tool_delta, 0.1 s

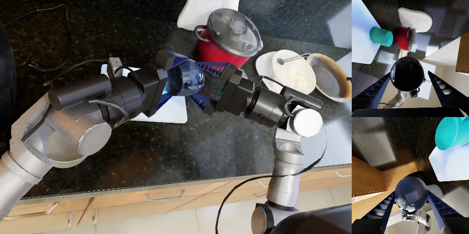R 235 500 411, -90 18 41, 5 95 -31, 82. L 194 491 398, 72 17 68, -5 -95 30, 103. Camera 701, 32 82 48, 93 -36 0

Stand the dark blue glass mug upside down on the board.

R499497500501500500478 L500500500500500500501
